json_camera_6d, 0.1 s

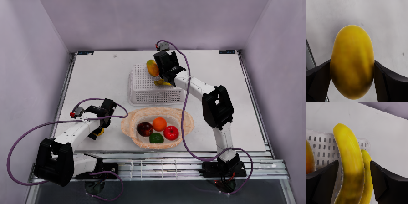R 97 -203 1040, 14 -54 83, 93 -21 -30, 56. L -306 134 961, -65 18 74, 31 -82 47, 69. Camera 959, -2 -50 -86
{"right": {"position": [0.097, -0.203, 1.040], "rotation": [-0.339, -0.814, -0.473, 0.930, -0.214, -0.299], "gripper": 0.056}, "left": {"position": [-0.306, 0.134, 0.961], "rotation": [-0.693, -0.539, -0.479, 0.312, -0.823, 0.474], "gripper": 0.069}}

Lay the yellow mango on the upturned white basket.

{"right": {"position": [0.096, -0.204, 1.040], "rotation": [-0.338, -0.814, -0.473, 0.930, -0.213, -0.298], "gripper": 0.057}, "left": {"position": [-0.307, 0.132, 0.959], "rotation": [-0.687, -0.547, -0.478, 0.319, -0.818, 0.479], "gripper": 0.028}}
